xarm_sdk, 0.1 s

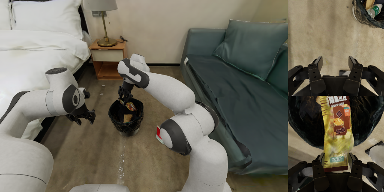R 525 173 384, -30 36 -88, -77 -64 0, 48. L 326 349 420, 1 0 -100, 8 -100 0, 55. Camera -56 46 980, 73 -3 -68, -2 -100 2
right.set_servo_cartesian([525.0, 173.4, 384.4, 179.7, 27.8, -50.4])
right.set_gripper_position(475)
left.set_servo_cartesian([325.5, 349.4, 419.6, 179.8, -0.3, 4.8])
left.set_gripper_position(548)

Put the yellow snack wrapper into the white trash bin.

right.set_servo_cartesian([524.6, 174.5, 338.9, 180.1, 27.8, -50.1])
right.set_gripper_position(379)
left.set_servo_cartesian([325.6, 349.5, 419.5, 179.8, -0.3, 4.7])
left.set_gripper_position(546)
